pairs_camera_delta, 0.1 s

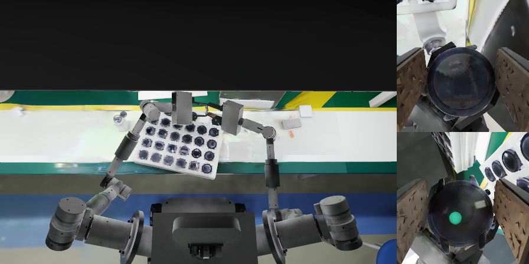R 56 -108 1276, -82 -37 43, -1 78 63, 47. L 23 -105 1275, 81 1 58, 0 -100 2, 47. Camera 1369, 2 -32 -95

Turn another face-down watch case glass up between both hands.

R: position x=+0 y=+0 z=+0 grip=+17 | L: position x=+0 y=+0 z=+0 rotation rx=+0.0 ry=+0.0 rz=+0.0 grip=-12
